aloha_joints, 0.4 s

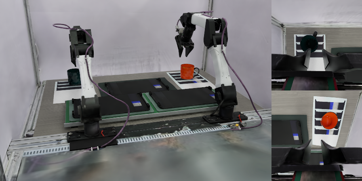R joints 1 121 125 -63 1 1, 496 -298 188, 52 1 -86, 0 -100 -1, 37. L joints 2 133 123 -33 1 1, 609 323 140, 75 0 -66, 0 -100 0, 43. Camera -914 343 565, 90 -22 -38, -24 -97 0
[0.037, 2.317, 2.154, -0.567, 0.026, 0.024, 0.49, 0.015, 2.118, 2.185, -1.094, 0.009, 0.015, 0.42]

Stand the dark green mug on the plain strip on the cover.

[0.033, 2.495, 2.349, -0.579, 0.017, 0.017, 0.48, 0.015, 2.118, 2.185, -1.094, 0.009, 0.015, 0.43]
